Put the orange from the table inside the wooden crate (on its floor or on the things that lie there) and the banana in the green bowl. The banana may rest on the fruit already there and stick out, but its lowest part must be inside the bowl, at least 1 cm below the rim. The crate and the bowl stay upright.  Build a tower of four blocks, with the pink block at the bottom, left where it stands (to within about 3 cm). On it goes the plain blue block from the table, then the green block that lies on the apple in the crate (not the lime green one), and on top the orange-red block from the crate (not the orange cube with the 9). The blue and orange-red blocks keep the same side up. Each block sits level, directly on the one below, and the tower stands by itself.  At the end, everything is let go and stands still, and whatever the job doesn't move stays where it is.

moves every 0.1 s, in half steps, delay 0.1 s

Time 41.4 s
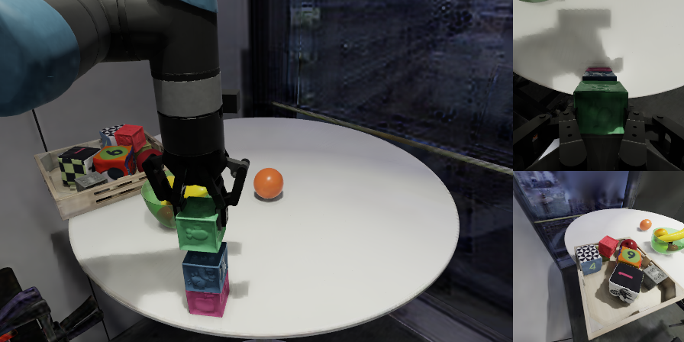C529 R482575346500600500599500487043

R502520501
R502518501
R499512502
R500510500
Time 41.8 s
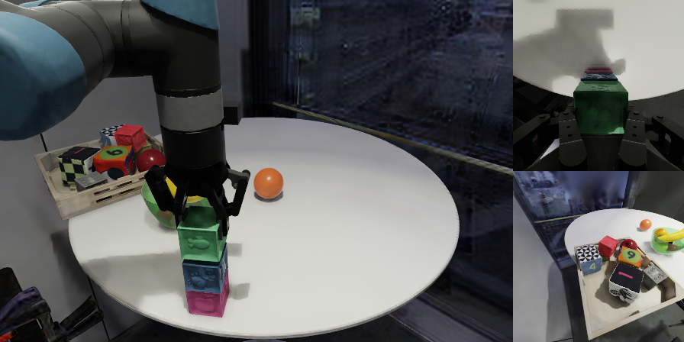C529 R482578346500600500599500487043

R500504500500500500527
R500502500500500500527
R499500502500500500527
R499500502500500500520
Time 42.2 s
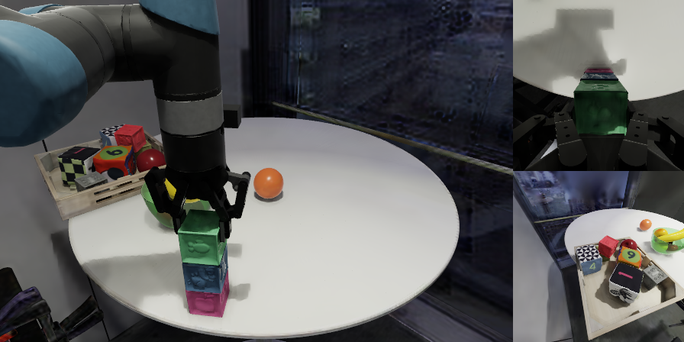C529 R482579346500600500599500486066

R499500502500500500507
hold
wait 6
R500488500
R500476500
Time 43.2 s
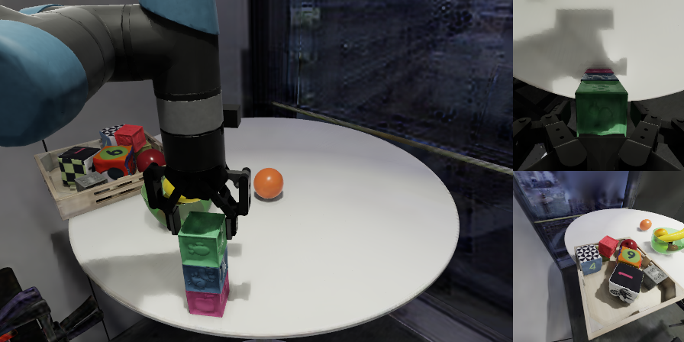C529 R482578347500600500599500486070

R502466501
R502464501
R503464499501500498515
R501462498501500498515
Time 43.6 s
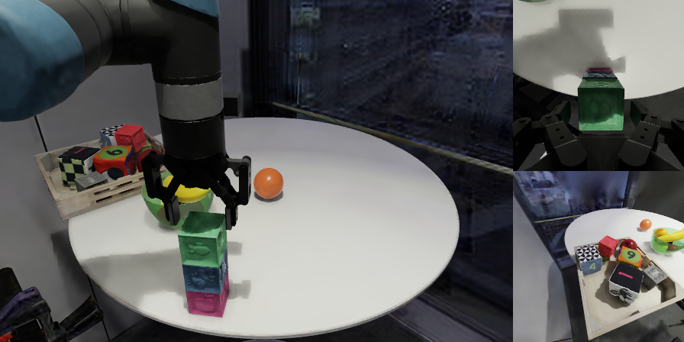C529 R482573347500600500599500486071

R500474500501500498514
R500484500
R502494501
R503496499
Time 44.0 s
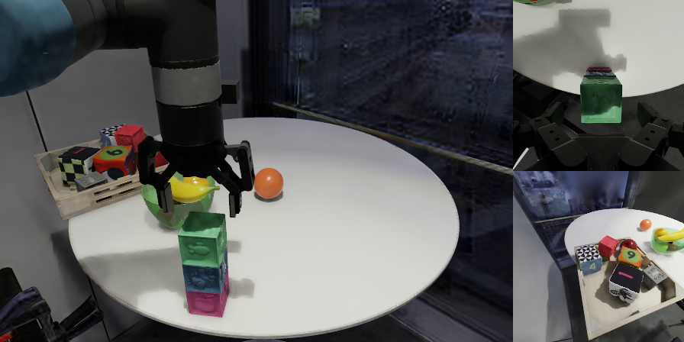C529 R482570347500600500599500486085

R503496499
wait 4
R507498509
R528498534500504500500
R558500574500510500500
R585508618499518502500
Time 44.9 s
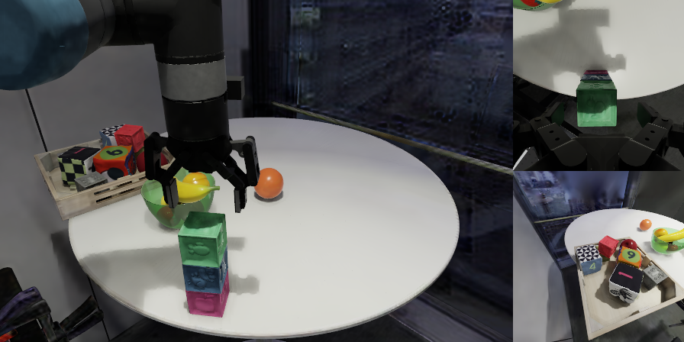C529 R489569355500600500598500483085

R597522659499520502500
R596540693500522500500
R582560719500524500500
R561578731500524500500
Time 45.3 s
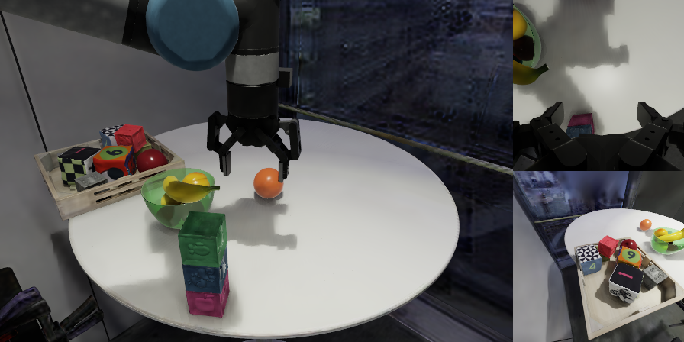C529 R504575383500600500596500471085

R537590726499522502500
R515590704500518500500
R500580664500516500500
R493556606500510500500
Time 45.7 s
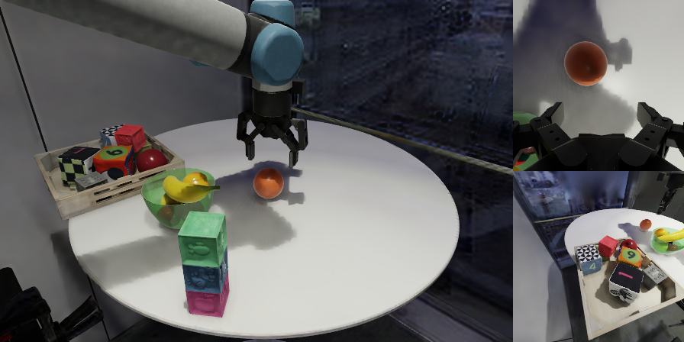C529 R508591423500600500591500458085

R493530549
R497510514
R499504502
R499504502
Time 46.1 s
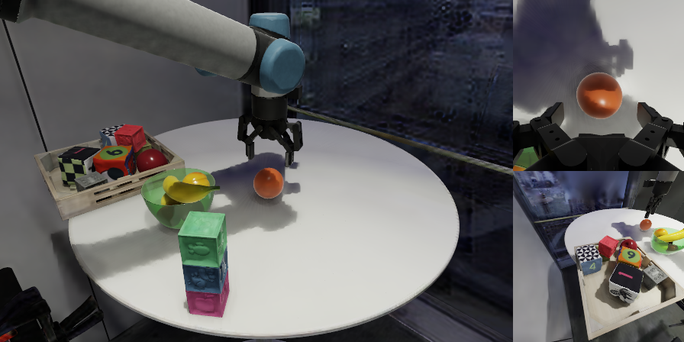C529 R508592426500600500590500457085

R497506501
R497506501
R497504501
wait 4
R500514500
R500526500
R500534500
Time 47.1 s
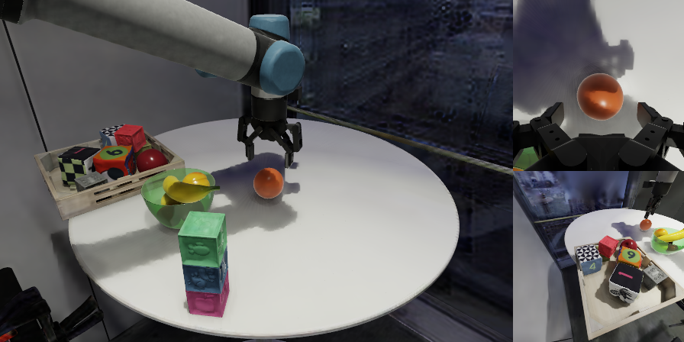C529 R508595427500600500590500457085

R500534500
R500532500
R500530500
R499526497
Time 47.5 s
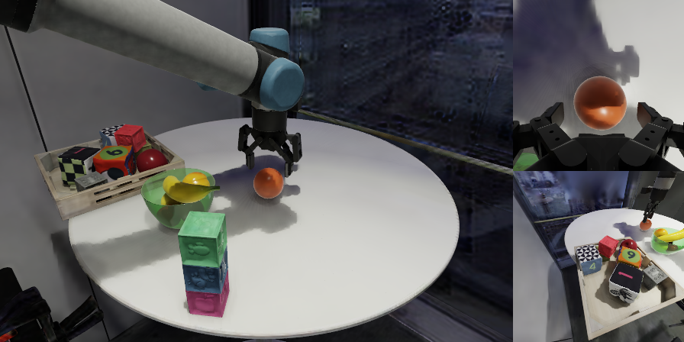C529 R508600427500600500590500457085

R499526497
R498524499
R500514500
R500512500
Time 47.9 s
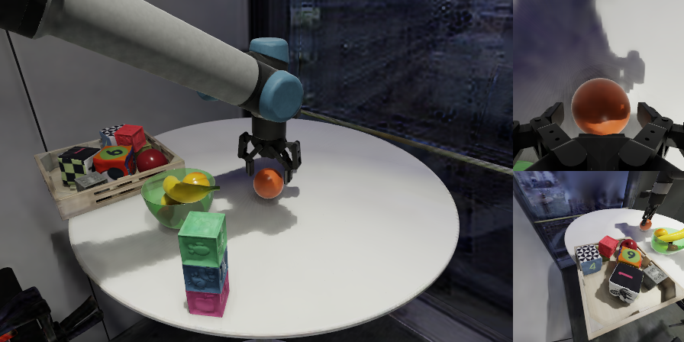C529 R508604427500600500590500457085

R501512498
R501512498
R501508498
R501504498500500500488
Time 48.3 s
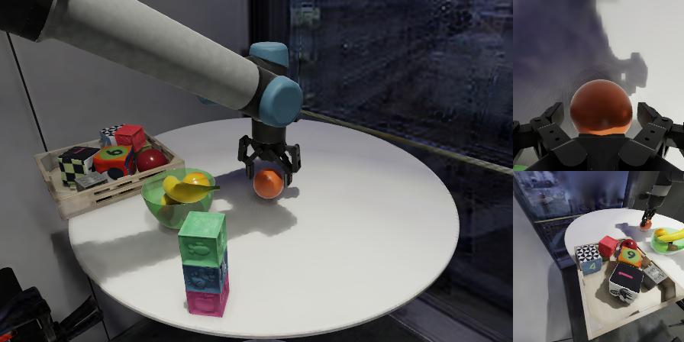C529 R508606427500600500590500457084

R501502498500500500488
R501500498500500500485
R501498498
R501498498500500500492
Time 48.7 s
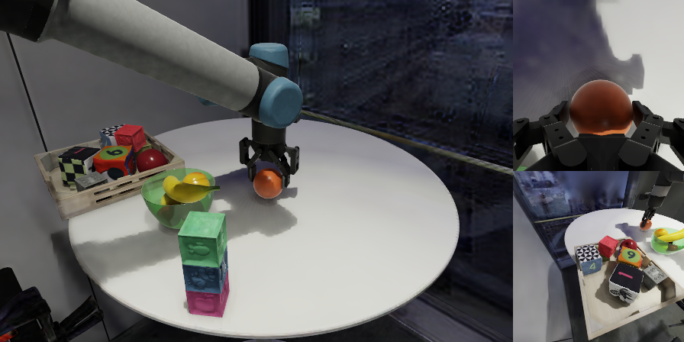C529 R508606427500600500590500457069

R501496498
R500494500500500500460
R500494500500500500460
R502484501500500500460
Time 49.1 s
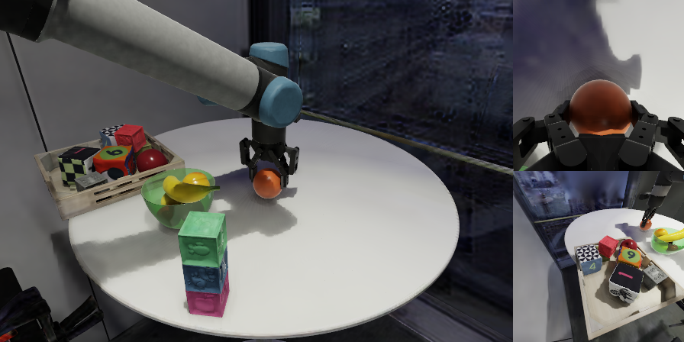C529 R507606427500600500590500457065

R502472501500500500460
R502460501
R502466501
R502476501
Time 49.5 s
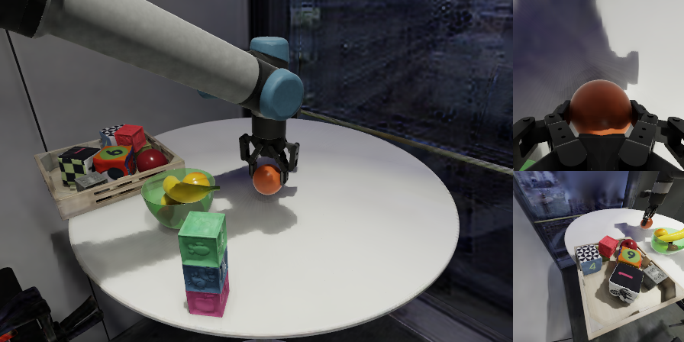C529 R507602426499600499590500457064

R504488501
R504490501
R504490501
R502492501
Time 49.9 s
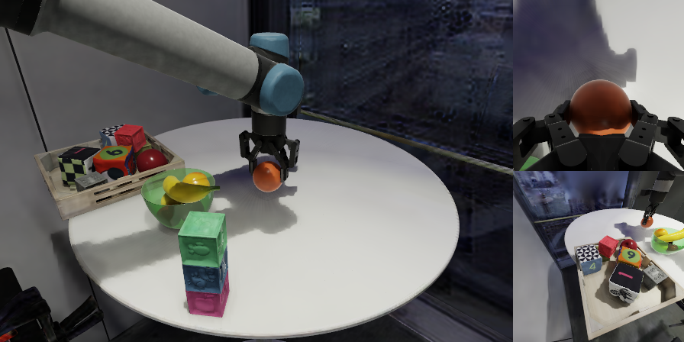C529 R507601426500600500590500457064

R502494501
hold
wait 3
R484494513
R441478551
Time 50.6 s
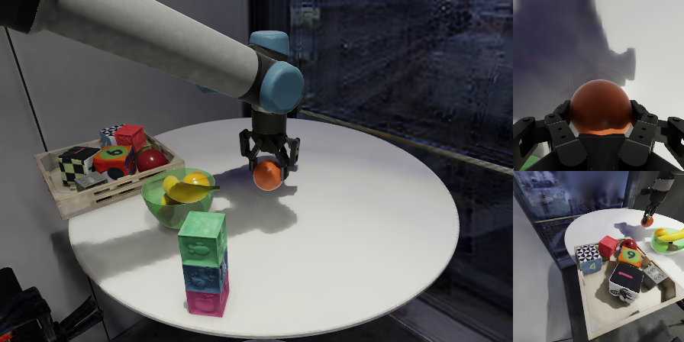C529 R507600427500600500590500457064

R372454600500496500490
R299432642500492500490
R238416658500490500490
R315442603500494500490
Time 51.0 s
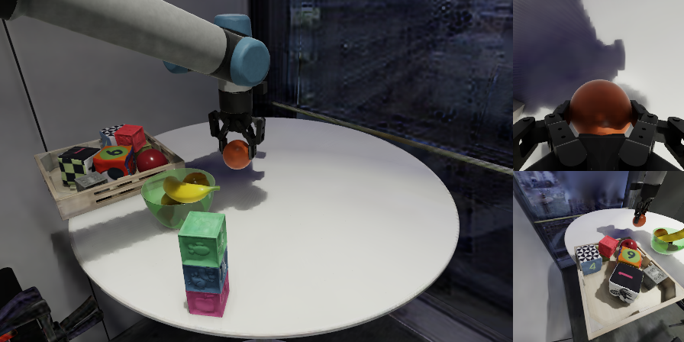C529 R477590448500600500592500461064

R290436591500494500490
R251426582500492500490
R273434573500492500490
R278438547500494500490
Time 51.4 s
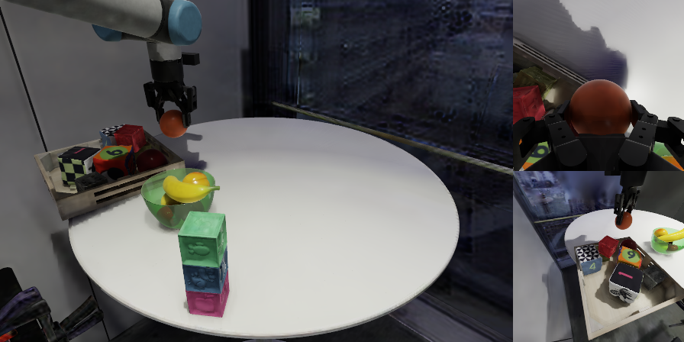C529 R435577464500600500594500465064

R271438527500494500490
R296444523
R328452505500494500490
R356462497
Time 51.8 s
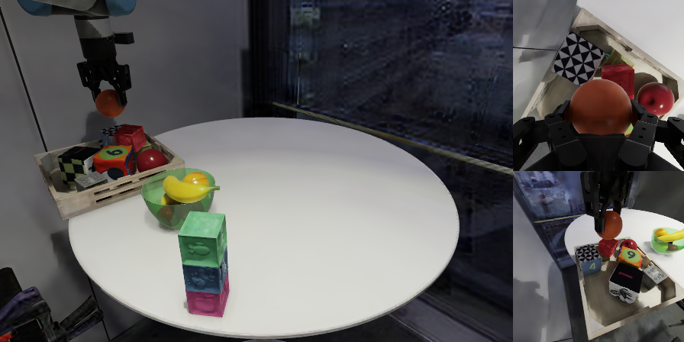C529 R400567467500600500595500468064

R353462493
R431484496
R481496499
hold
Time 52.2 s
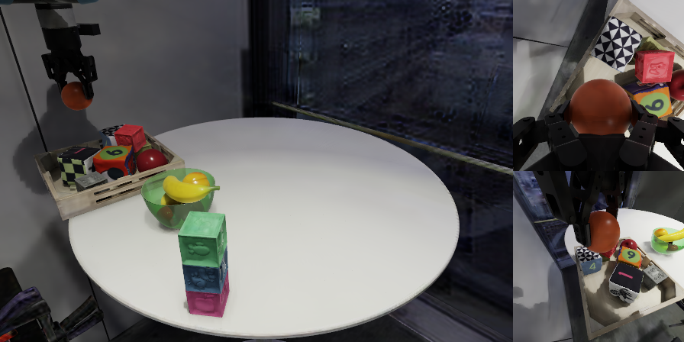C529 R387564466500600500595500468064

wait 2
R497512501
R497526501
R497536501
R498538499
R498540499
